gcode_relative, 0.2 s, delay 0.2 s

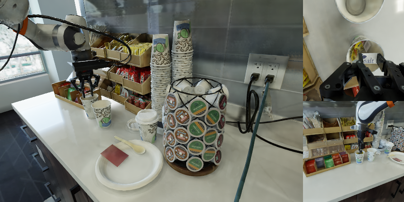R 698 74 130, -1 5 -100, -79 62 4, 37. Camera 38 -473 453, 86 29 -42, 30 -95 -4

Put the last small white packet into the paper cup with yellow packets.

G91 G1 X1.4 Y1.2 Z-6.1 A0.1 B-0.1 C0.0 S0.3
